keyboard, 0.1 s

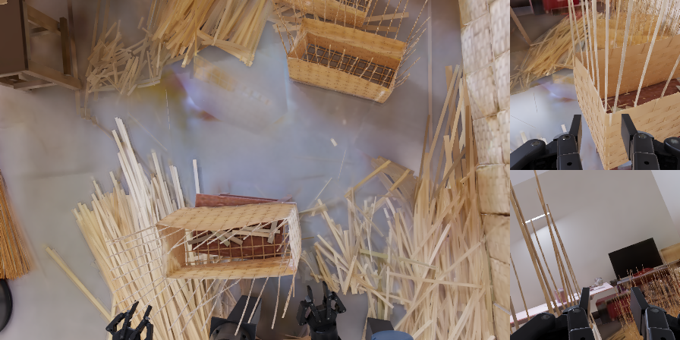R -11 996 -313, -12 -34 93, 92 32 23, 38. L -511 997 -394, 24 47 85, 96 0 -27, 38. Camera 1263, -18 98 0, 98 18 0

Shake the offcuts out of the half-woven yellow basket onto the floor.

R> a10 f3 s6 i1 q1 l4 L> d3 f5 w4 e1
